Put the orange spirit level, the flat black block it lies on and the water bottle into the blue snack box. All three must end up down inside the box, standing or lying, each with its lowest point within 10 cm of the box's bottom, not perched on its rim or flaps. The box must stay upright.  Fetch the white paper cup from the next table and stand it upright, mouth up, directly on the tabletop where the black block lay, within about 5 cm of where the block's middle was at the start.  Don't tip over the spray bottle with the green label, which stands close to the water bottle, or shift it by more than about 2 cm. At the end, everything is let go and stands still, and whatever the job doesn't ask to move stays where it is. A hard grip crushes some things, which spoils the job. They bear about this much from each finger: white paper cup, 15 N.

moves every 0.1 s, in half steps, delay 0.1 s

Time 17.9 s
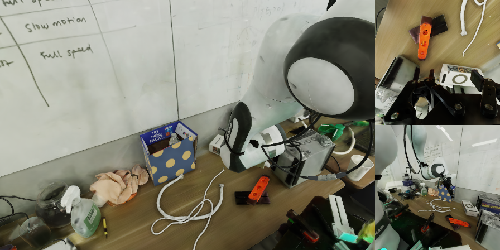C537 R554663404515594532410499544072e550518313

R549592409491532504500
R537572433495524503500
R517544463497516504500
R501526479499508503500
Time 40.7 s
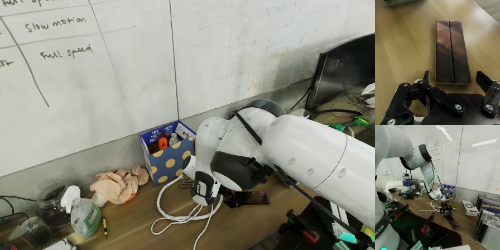C537 R554725402570571498498500400088e530580339

R502498499502500499460
R502498499499500498460
R502498499499500498460
R502498499499500498460
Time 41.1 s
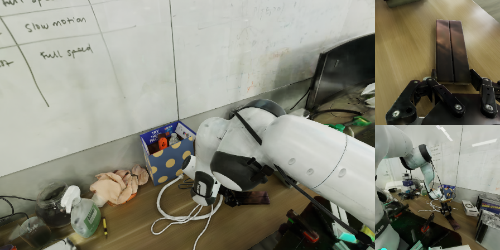C537 R554725402570571498498500400065e530580339

R502498499499500498460
R502498499499500498460
R502498499499500498460
hold
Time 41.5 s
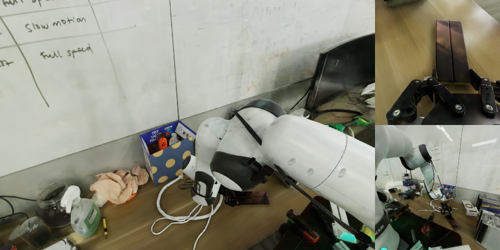C537 R554725402570571498498500400063e530580339

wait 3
R499484498
R496468497
R489430496501500502490
R479392494
R462356499504506509490
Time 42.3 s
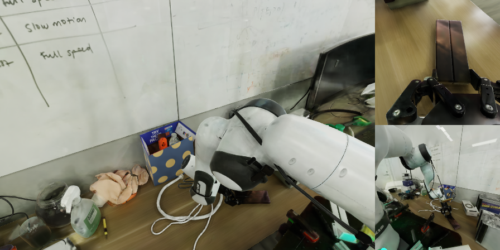C537 R554723403570571499498500400063e530577338

R447334501508512516490
R435324509511518523490
R428324513514524529490
R424328513516528532490
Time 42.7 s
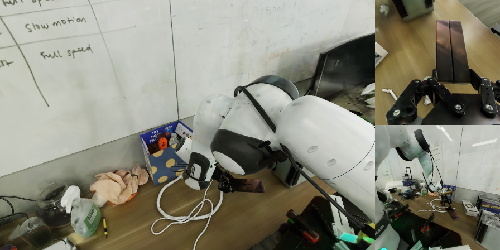C537 R545703407565576500493506400063e531562336

R422332513517528534490
R418338513517530536490
R416342514518530538490
R406352517521534543490
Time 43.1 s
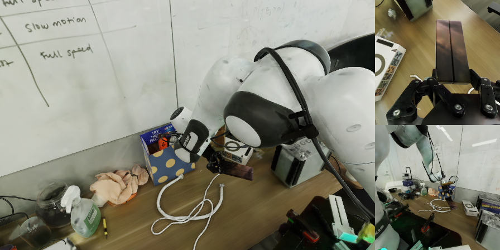C537 R531680414552586500479513403063e537544333

R399362520523536547490
R389372523528540553490
R379382530532544558490
R372388533533546559490
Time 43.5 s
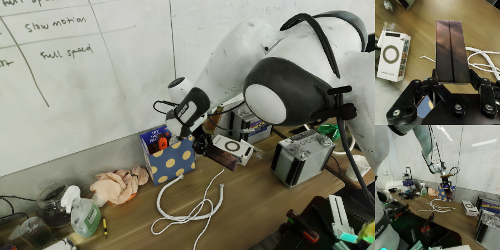C537 R515660420531595504458518411063e543532329

R370390534534546561490
R368390535534546561490
R369388537536546560490
R373398544532544558490
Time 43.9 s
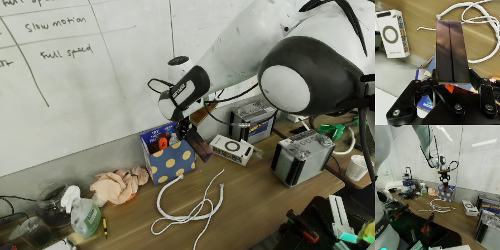C537 R494644428505598518434517427063e547526326

R375408554531540554490
R381434580525532546490
R383456606520526537490
R385478629518520529490
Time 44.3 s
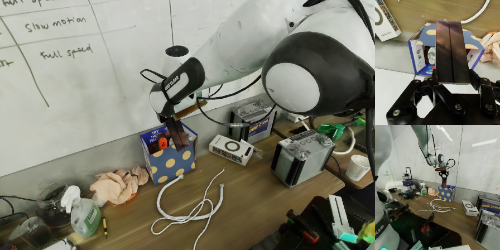C537 R476631435486593533418507443063e546527325

R385496647516518523490
R404506631513514518490
R420508610511510514490
R444504572507506510490
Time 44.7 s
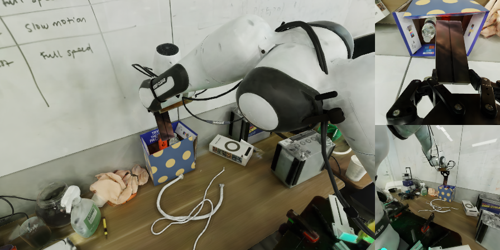C537 R463630451480589540413502451063e541538332

R462496545503502507490
R475488526501500506490
R482484518
R489484514
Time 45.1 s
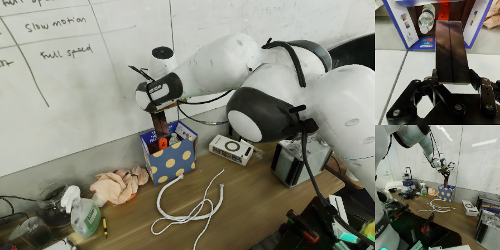C537 R458632457479588543412502452063e538546336

R491486513
R494492510
R496496506
hold
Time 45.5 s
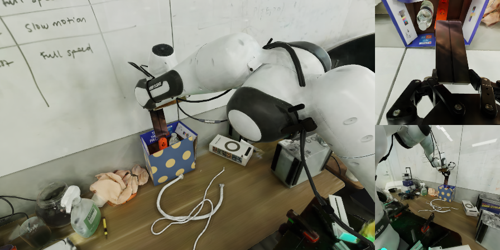C537 R457630459477588542412500453063e538547337

hold
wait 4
R502514499
R502530499
R504568500
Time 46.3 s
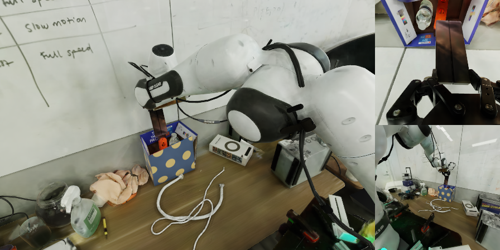C537 R457631459477588542412499453063e538548338

R504602503499496498490
R504630503
R504646505500496500490
R504650503499498498490
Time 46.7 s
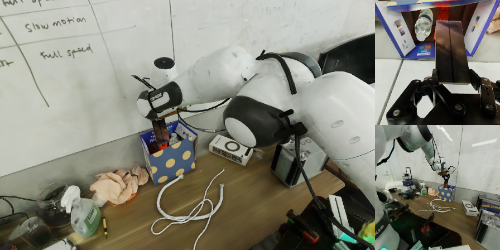C537 R458645457478589539412500452063e537554340

R502648499499498498490
R502636495499498498490
R502628490497498499490
R502614490497498499490
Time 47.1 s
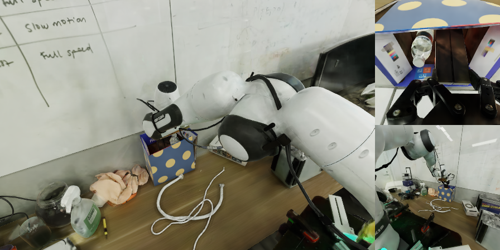C537 R461669455481591536413500451063e536566343

R502602490495498498490
R499586498492498497490
R496576502488500495490
R494558505488500495490
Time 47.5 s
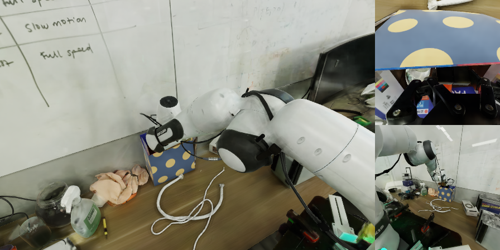C537 R462685452483594531413500451063e536576345

R493542508491500495490
R491524509
R490512507
R492504506
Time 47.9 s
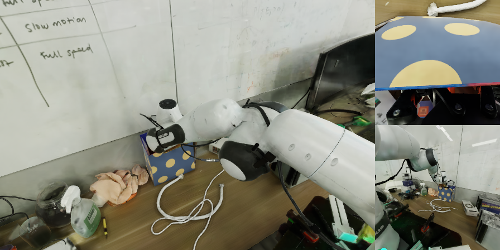C537 R463692452485596525413499450063e538585347

R493502503
R496500502502502499514
R499500503502502499509
R501502502502502499509
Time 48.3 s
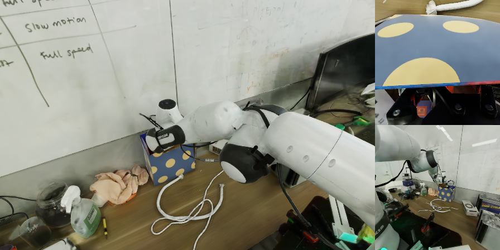C537 R461692452484595525413499450066e538587347

hold
R503504501
R503502501
R504502503
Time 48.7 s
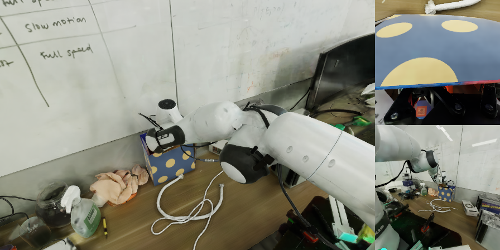C537 R461692452484595526413499451072e538587347

hold
hold
hold
hold
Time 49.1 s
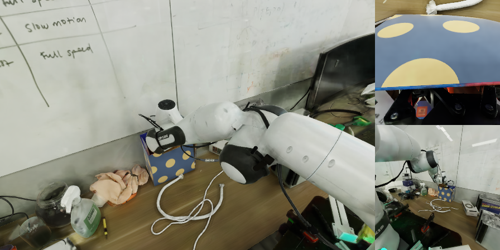C537 R462692452485595526413500451072e538587347

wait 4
R501484497
R504468494
R508430485
R515396475
R523368460
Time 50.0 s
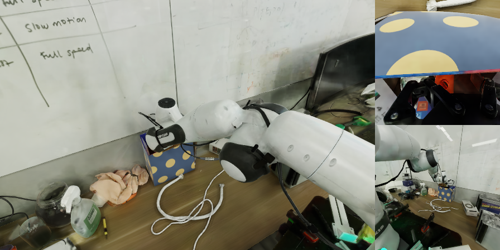C537 R461688454484595527413499451072e538584347

R532352447496498495500
R556348433495492489516
R581354425492488484516
R616368414490476474512
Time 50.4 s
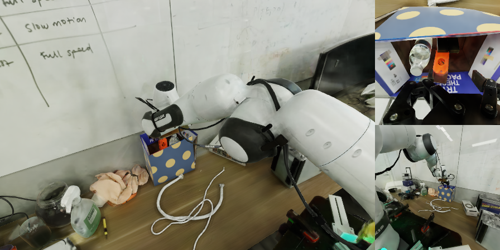C537 R461668453484594529413500451080e537565344

R643380406486468467500
R669408404482450458500
R685432405477436453500
R696462409476420450500
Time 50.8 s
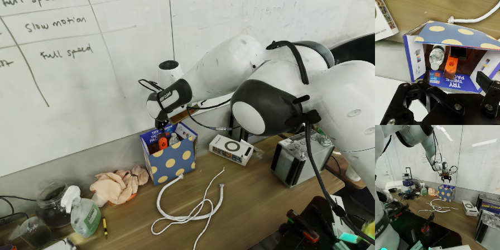C537 R478651447495597524424512437088e542545339

R701482415473410449500
R701492420472404447500
R699494423472402447500
R694492423470402448500
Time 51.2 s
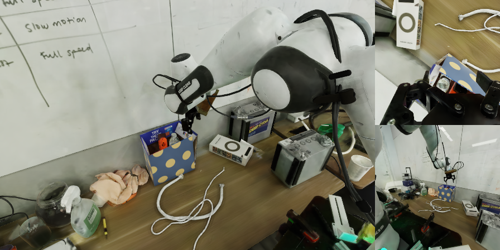C537 R510648441518597516469522407088e550532336

R690490423470400448500
R689490422470400448500
R689490422470400448500
R684490421469400450500
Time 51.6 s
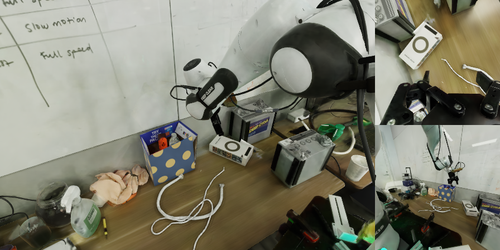C537 R534647438537591518516513402088e556525334

R681492423468400453500
R678496422469404455500
R674498420470408457500
R671502417477428467500
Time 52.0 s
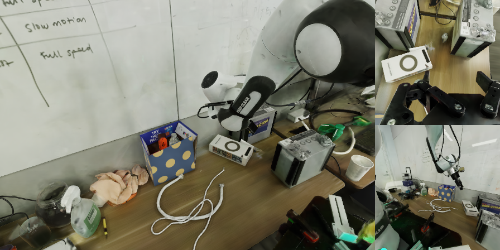C537 R563646435553579530560490421088e563518330

R665506413484448477500
R662510412495476489500
R658514414504498500500
R656518418512512505500
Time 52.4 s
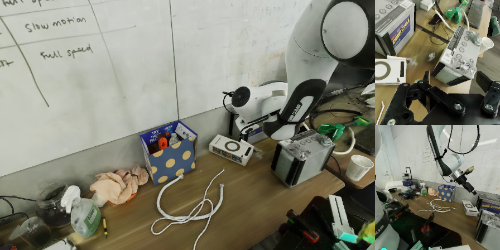C537 R592645430559570541574475438088e571513328

R656522422515518508500
R655524425518522509500
R653524426519524511500
R652526428519524511500
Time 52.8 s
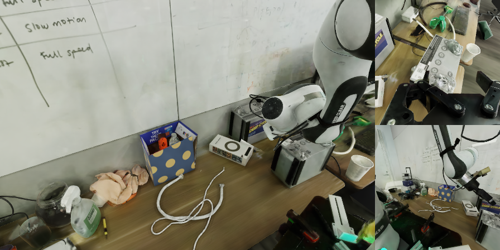C537 R619645425564563544568480430088e577512328

R654530432519524511500
R655534434519524511500
R654536436519524511500
R651544449518522509500
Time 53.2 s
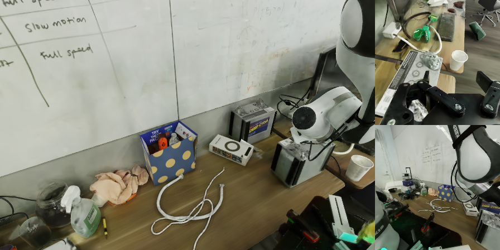C537 R646645419569557545560490420088e582513332

R648550461515520508500
R641572487509516509500
R632592507503512510500
R626612526498508510500
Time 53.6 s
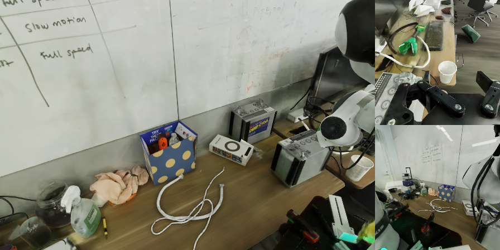C537 R671648416573552544553498415088e588519341

R621626534496504511500
R602646531496504511500
R583658524495502512500
R554668514495502512500
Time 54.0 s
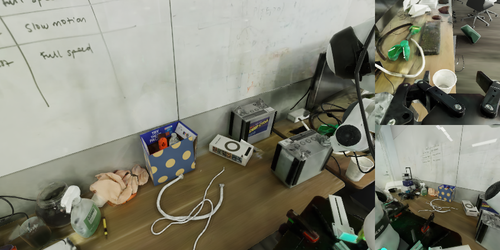C537 R691662422573552544552499414088e597534355

R531670509496502511500
R515642504495502509500
R507610501496502506500
R503566496
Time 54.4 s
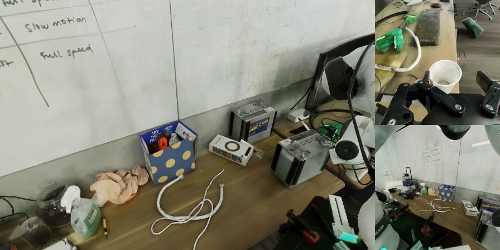C537 R697684424572555543552499415088e605551364

R499532494
R497512490500504504500
R497504486500506504500
R496502482500506504500
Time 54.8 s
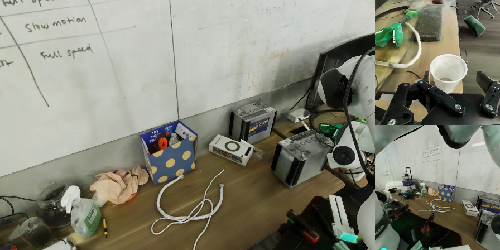C537 R698689426571555544553499415088e606557366

R497504479500506504500
R495504480498506505500
R496502482497504504500
R495500485
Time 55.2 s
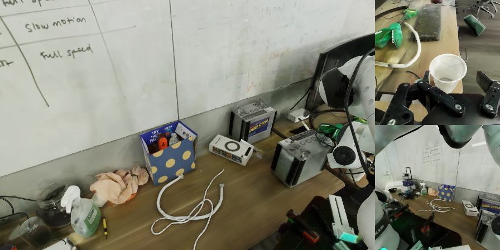C537 R698690426571555543552500415088e607557366

R493496490
R494494492
R496494495
R496494497
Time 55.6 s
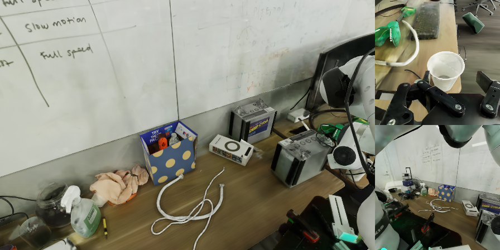C537 R698691424571556542551500414088e607557366

R497496499
hold
hold
hold
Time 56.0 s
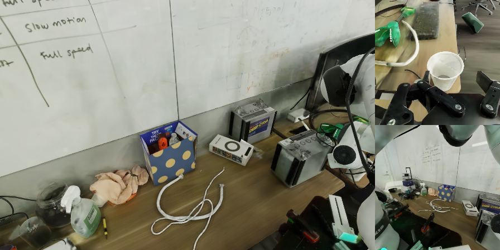C537 R697690424571557542551500414088e607556366

hold
hold
R502510504503500496500
R504520505505500493500
R507548510511498481500
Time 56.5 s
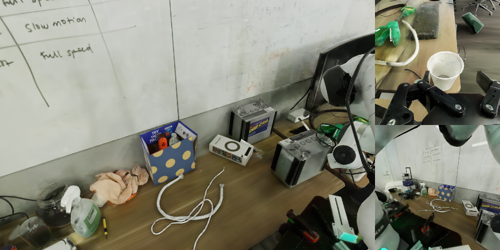C537 R697690424571556542551500414088e607557366

R513572514517496472500
R514598515521494465500
R517614521520492464500
R518612529519492471500
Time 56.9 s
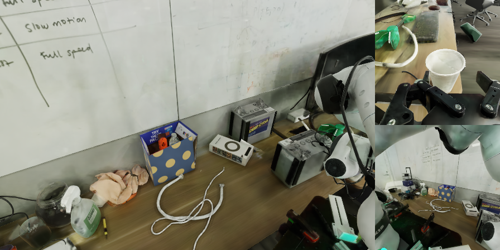C537 R698697424577545545551499414088e606565368

R521604534518492478500
R526584539514492487500
R531566541512494492500
R536546542510496497500
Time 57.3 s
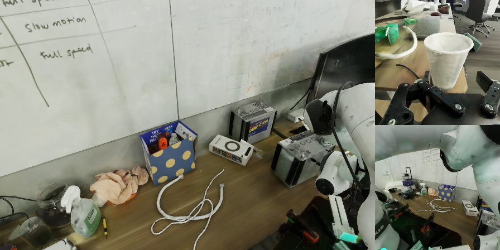C537 R700710425581534548553497415088e605581370

R544532541508498498500
R546524540506498499500
R544522536
R535522530
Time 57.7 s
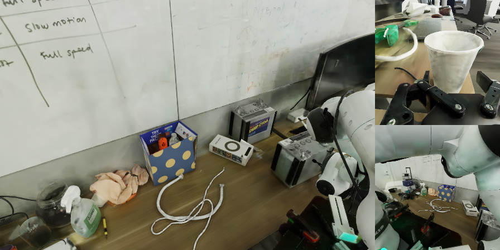C537 R705713429581532550553498415088e609587369

R526522525e535532490
R516522519e527528491
R510524515
R505522515
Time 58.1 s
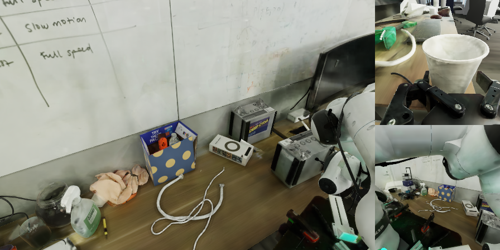C537 R708713431582531549552499414088e612589369

R503522514
R500522513503494501500
R500522513503494501500
R501520511503494501491
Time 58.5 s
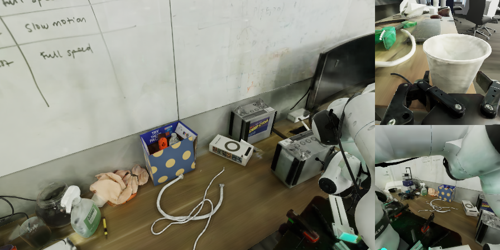C537 R708713431581531549552499415088e613589368

R502514508503496501491
R503508505503498501495
R500500504
R499498503
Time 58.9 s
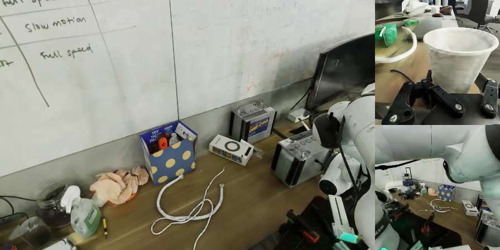C537 R709716432581531550553499415079e614592368

R496496502
R497496499
R499496498
R499496498
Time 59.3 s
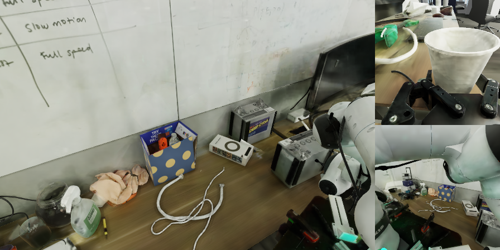C537 R709716433580531551553500416080e614592368

R499496498
R499494498
R499490498
R499482498
R499474498
R498464496
R497458495
R497456493
